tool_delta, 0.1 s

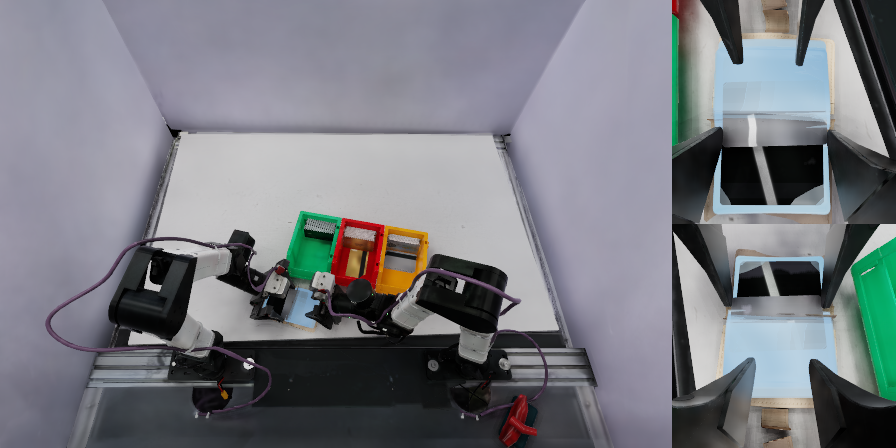R -57 927 312, -90 37 24, 26 0 97, 43. L -125 933 325, 82 54 -21, -25 0 -97, 85. Camera 957, 0 86 52, 100 -1 0

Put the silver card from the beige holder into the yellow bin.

R497500500500497501501 L499500496500500500495
